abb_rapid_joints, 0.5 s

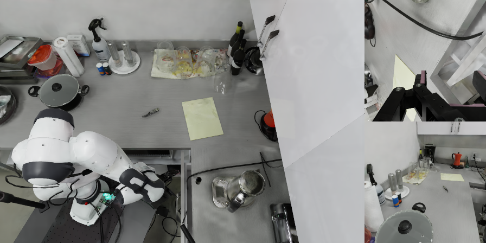R joints -134 -2 69 -163 138 144 110, 215 -357 132, 61 -44 -66, -51 42 -75, 65. Camera -43 -504 1328, 42 16 -89, 35 -93 0
MoveAbsJ [-134.2,-1.7,68.6,-162.5,137.7,143.8,109.9], vmax, fine, tool0;
g_MoveTo 65.0;

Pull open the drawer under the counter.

MoveAbsJ [-126.3,2.8,65.3,-159.2,134.6,148.6,99.4], vmax, fine, tool0;
g_MoveTo 64.9;
